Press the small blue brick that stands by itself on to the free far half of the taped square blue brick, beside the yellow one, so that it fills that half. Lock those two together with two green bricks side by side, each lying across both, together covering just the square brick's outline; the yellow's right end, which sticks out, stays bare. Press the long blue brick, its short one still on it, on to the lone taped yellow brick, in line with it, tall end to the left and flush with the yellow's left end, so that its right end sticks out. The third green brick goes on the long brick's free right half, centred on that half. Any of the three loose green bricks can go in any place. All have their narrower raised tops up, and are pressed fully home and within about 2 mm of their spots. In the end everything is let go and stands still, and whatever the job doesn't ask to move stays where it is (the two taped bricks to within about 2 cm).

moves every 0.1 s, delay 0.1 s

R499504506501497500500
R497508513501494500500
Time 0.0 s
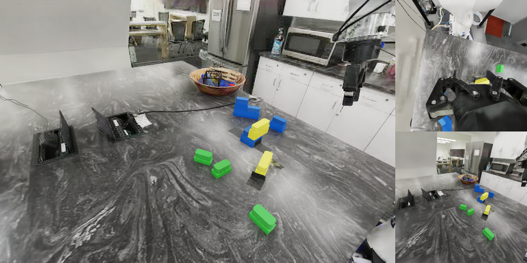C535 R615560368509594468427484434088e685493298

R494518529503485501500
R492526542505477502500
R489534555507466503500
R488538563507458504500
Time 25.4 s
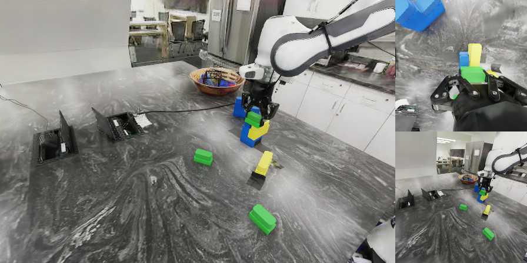C535 R562598401500600500564500423063e646491326

R499508503
R499508503
R499510503
R499513503
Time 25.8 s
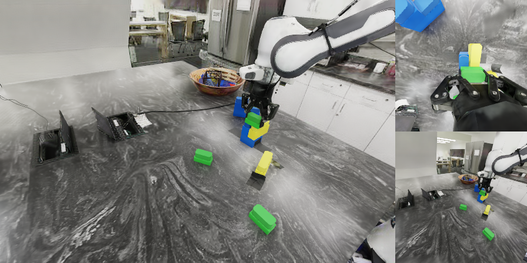C535 R562598401500600500564500423063e646491326

R499516503
R500519503
R501522502
R502525501
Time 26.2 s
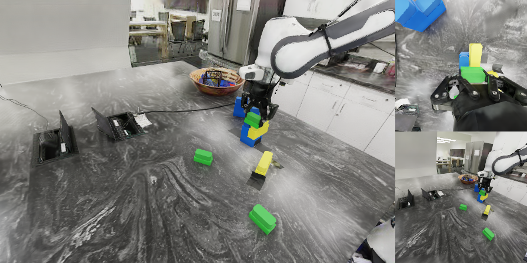C535 R561598402499600501564502423063e646491326

R503525500
R503525499499500497490
R503523499498500497490
R502520500498500497490
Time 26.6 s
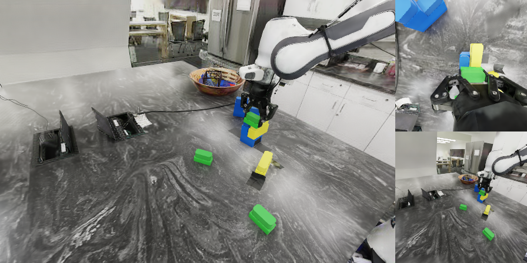C535 R561598402498600502564503423063e646491326

R502520500498500497490
R502520500498500497490
R502520500498500497490
R502520500498500497490
R502520500498500497490
R502520500498500497490
R502520500498500497490
R502520500498500497490
R502520500498500497490
R502520500498500497490
R502520500498500497490
R502520500498500497490
R502520500498500497490
R500500500500500500490
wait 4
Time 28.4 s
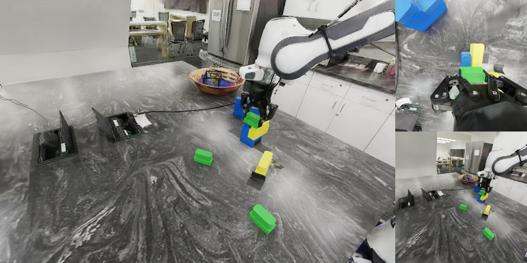C535 R561598402498600502564503423063e646491326

hold
R500495500
R500491500
R501489500499500498490
R502488500498500497490
R502493500498500497490
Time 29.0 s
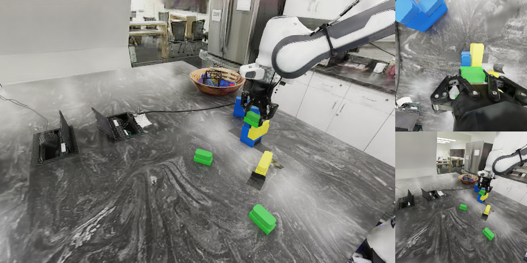C535 R561597402497600502564503423063e646490326

R501498501498500497490
R501500501498500497490
R501501501498500497490
hold
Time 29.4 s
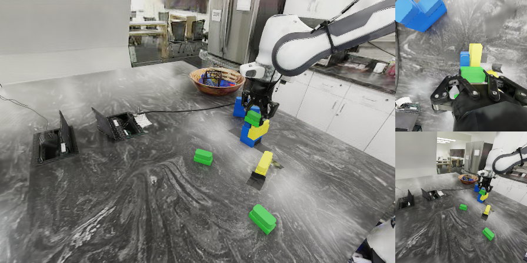C535 R561596402498600501564502423063e647490326

R499500502
R499500502
R499500502
R498500503
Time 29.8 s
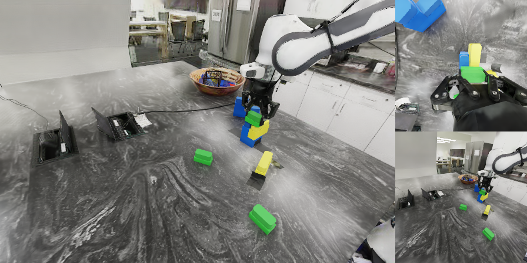C535 R562596401499600500564501423063e646490326

R498501504
R498501503
R499501502
hold
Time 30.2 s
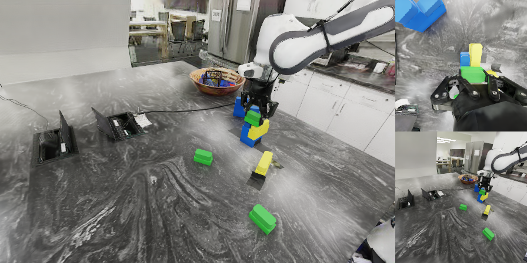C535 R561597402501600499564499423063e645491327

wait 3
R502500499
R503500499501500501490
R502502499
R502503499
R502504499
R502505499
R503507499
R503508499
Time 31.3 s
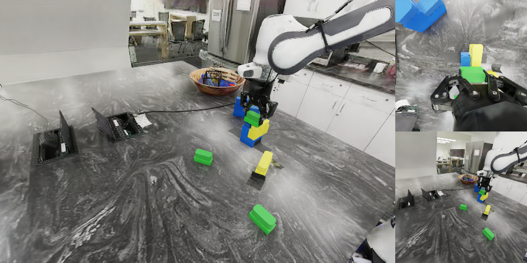C535 R561597403501600499564499423063e645491327

R503509499
R502509499
R501510500
R500511501
